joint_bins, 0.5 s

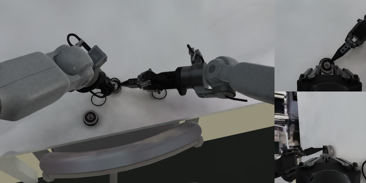R joints 0 53 -85 59 146 -26 -31, 547 -24 35, 28 86 -42, -13 -40 -91, 1. L joints -26 -77 106 -68 -95 24 7, 554 3 32, 20 -33 -92, -86 -51 -1, 28. Camera 119 26 1093, 35 -8 -93, -22 -98 0

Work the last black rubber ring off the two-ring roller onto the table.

129 127 128 130 129 128 130 0 120 131 127 120 126 132 128 81
